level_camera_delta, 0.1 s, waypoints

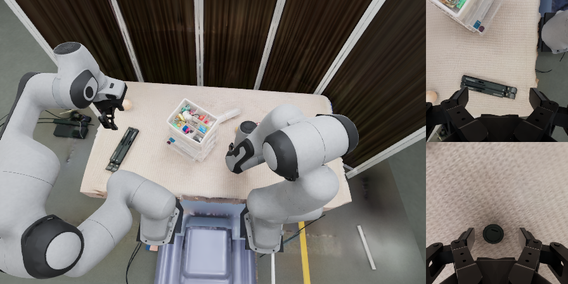R 157 1078 458, 1 100 2, 81 0 -58, 62. L -364 743 481, 6 100 -4, -7 -3 -100, 85. Camera 1119, 1 89 46, 100 -1 0

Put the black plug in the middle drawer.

R497504505499500501501 L500499499500500500500
